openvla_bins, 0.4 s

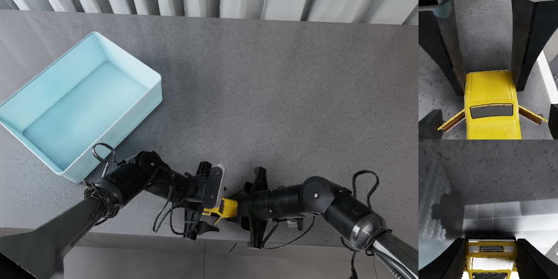R 55 154 661, -60 27 76, -14 89 -42, 41. L 17 150 661, 64 45 63, -19 88 -43, 86. Camera 686, 0 -42 -91

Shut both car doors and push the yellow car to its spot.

128 128 128 128 128 128 91 122 127 129 128 128 129 180
